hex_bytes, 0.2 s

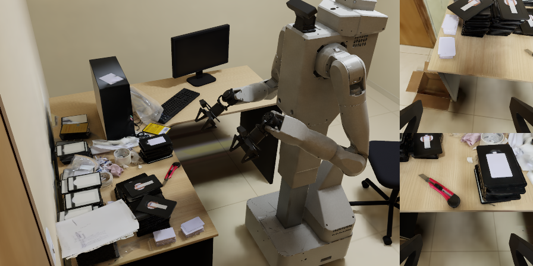R 1 1144 1748, -75 61 -27, -34 0 94, 89. L 165 1083 1411, -70 61 -37, -47 0 88, 89. Base. Head 0 29. Camera 1349, 0 56 83, 100 0 0

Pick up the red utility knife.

8008008008008008000358008008008008008000268807EB800800800
